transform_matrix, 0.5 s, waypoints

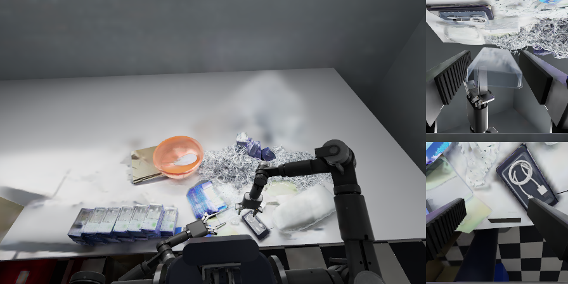R 403 -182 140, -1 8 -100, -16 -98 -8, 73. L 396 -44 119, 44 -87 -22, 89 45 -1, 58. Camera -88 20 1280, 67 -3 -74, -6 -100 -1
right matrix: 0.987 -0.158 -0.012 0.403 -0.157 -0.984 0.084 -0.182 -0.025 -0.081 -0.996 0.140; gripper: 0.073
left matrix: -0.109 0.893 0.437 0.396 0.192 0.450 -0.872 -0.044 -0.975 -0.011 -0.220 0.119; gripper: 0.058

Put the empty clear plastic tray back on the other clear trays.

right matrix: 0.720 -0.694 -0.019 0.407 -0.681 -0.711 0.173 -0.126 -0.134 -0.112 -0.985 0.146; gripper: 0.075
left matrix: -0.111 0.893 0.437 0.396 0.191 0.450 -0.872 -0.044 -0.975 -0.013 -0.221 0.119; gripper: 0.042
